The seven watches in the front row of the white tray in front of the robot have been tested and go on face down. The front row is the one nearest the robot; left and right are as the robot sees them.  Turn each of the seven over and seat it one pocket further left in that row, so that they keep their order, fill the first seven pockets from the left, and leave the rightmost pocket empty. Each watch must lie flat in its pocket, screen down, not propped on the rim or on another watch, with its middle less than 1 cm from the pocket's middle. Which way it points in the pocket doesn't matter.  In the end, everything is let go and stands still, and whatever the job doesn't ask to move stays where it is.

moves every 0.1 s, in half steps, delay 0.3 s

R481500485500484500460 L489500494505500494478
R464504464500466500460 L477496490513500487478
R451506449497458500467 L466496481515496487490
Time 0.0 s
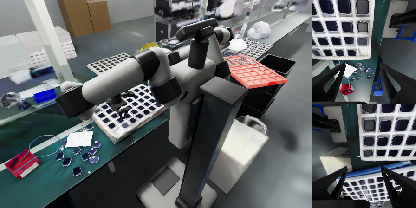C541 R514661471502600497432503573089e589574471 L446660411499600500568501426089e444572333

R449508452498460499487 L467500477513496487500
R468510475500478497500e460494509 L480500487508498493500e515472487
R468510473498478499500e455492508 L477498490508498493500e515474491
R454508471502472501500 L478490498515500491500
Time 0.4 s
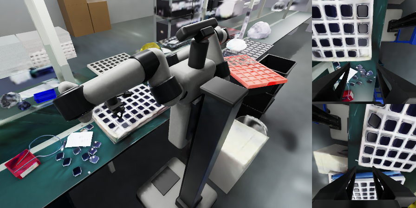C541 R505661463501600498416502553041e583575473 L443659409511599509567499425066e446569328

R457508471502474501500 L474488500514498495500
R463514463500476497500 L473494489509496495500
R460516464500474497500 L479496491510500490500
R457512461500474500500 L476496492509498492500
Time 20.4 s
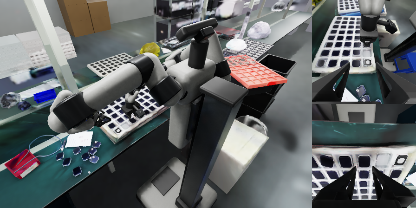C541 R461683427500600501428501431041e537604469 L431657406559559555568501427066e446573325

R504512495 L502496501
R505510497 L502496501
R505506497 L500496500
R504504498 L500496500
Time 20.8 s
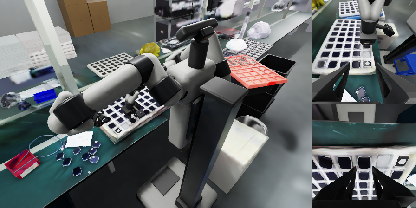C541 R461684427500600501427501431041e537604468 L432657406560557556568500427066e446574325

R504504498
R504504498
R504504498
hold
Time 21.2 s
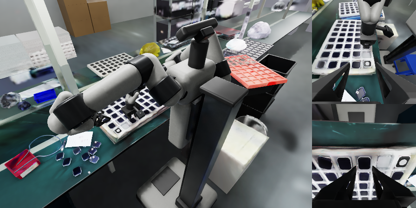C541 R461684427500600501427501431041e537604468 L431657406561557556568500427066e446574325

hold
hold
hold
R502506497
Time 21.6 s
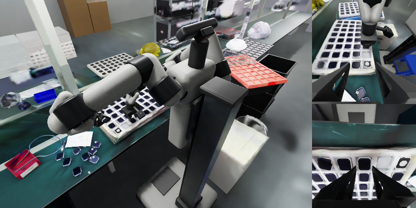C541 R461685426500600501428501431041e537605468 L432656406561556556568499426066e446574325

R502512494500498500500
R501518496
R498518499
R498518499
R501516498
R501512498
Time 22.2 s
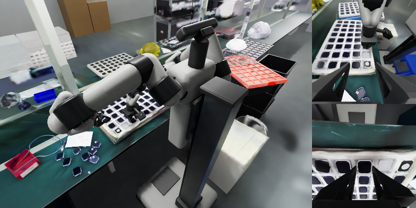C541 R462688426500600501428501430041e536606467 L432656406561556556568499426066e446574325

R500508500
R502506501500500500460
R502504501500500500460
R500500503500500500464
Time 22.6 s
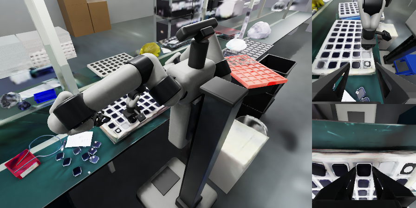C541 R461690426500600501428501430041e536607467 L432656406561556556568499426066e446574325

R498496503500500500464
R498480503500500500464
R498466503
R494452498487500513490 L503492502508498493500
R491438493476500527490 L505486504513498487500
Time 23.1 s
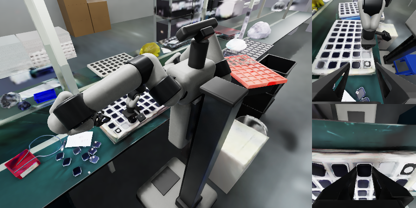C541 R462690425500600500429500430037e537607468 L432656406561556556568499426066e446574325

R494436495473500532490 L511488506514500485500
R497440495473498532490 L514488511515502484500
R492438494471498533490 L519490515515502484500
R492438494471498531490 L520492516514500485500
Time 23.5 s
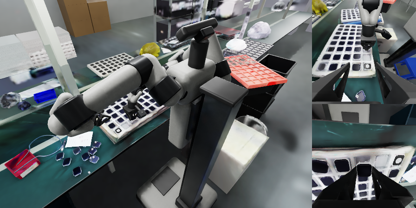C541 R461682427488599488429483432037e544604471 L432654406564548560569500427066e445576325

R495442491471498531490 L525492520514500485500
R493442487471498531490 L527492521515500484500
R494444488471498531490 L530494523515502484500
R492444491471498533490 L532494525514502483500
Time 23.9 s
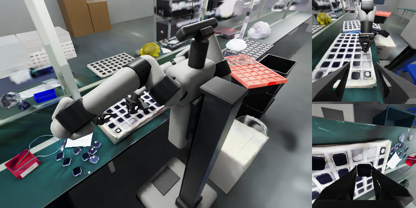C541 R459672428467589469435455439037e554601474 L436652410569534565569500427066e445581326

R493446489471498533490 L529494525515500484500
R493450487471498531490 L529494525517500485500
R491450485471498531490 L530496523514502485500
R490454487471498533490 L530496523513502487500
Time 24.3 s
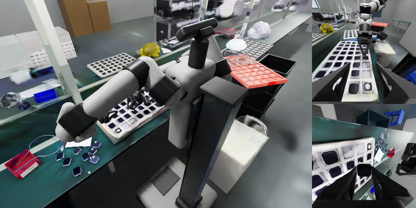C541 R458665429449572454447431450037e562603475 L441650415572519567569500427066e444586328

R492460491473498532490 L526496523511500489500
R492468494471500531490 L524498521510500490500
R490476503472502529490 L521498519508500493500
R493486505473502527490 L518496516505500494500
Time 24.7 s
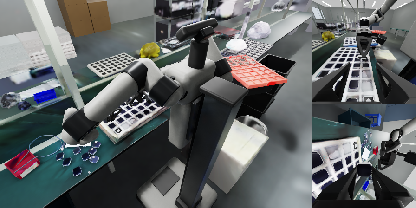C541 R456656427436548440466412466037e566607474 L446650419573506568568500427066e443591329

R491484498475500526490 L516496518
R491484498478500521490 L518498519
R493488499486502515490 L516500515
R493490499489502511490e506546477 L514502511
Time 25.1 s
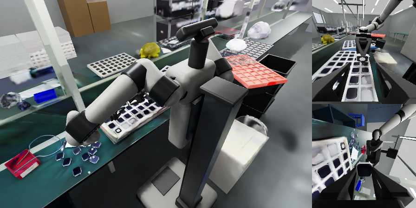C541 R456652427429522433485402484037e567614471 L450649422574500568568500426066e443594330

R492492501491502511490e507552472 L513504510
R496492492491500508490 L513502510
R498488486491498508490 L513500510
R495484496495498509490e503534480 L508500506
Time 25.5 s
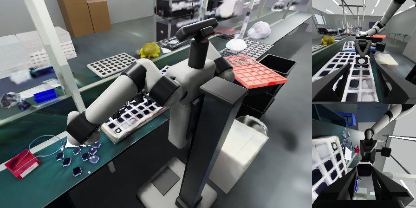C541 R454652429426510433493401492037e567621468 L452650425573500568568500427066e443595331

R493488502498500506490e505540474 L507500508
R496492492495500506490 L508500509
R498484483494498508490 L510500510
R493480492497500508490 L508500506
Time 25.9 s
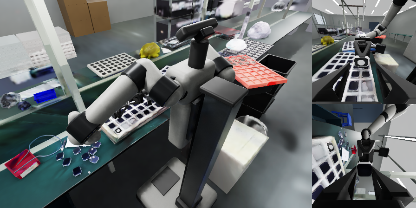C541 R454651429426505433497400496037e568627464 L453650426573500568568500427066e443596331

R496482499e500516487 L505500504
R496482499e501514488
R498484493
R497478488
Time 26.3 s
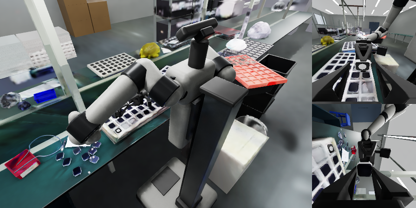C541 R454652428426502433498400500037e568631462 L454649427573499568568500427066e443596332

R497482495
R498490496
R497496500
hold
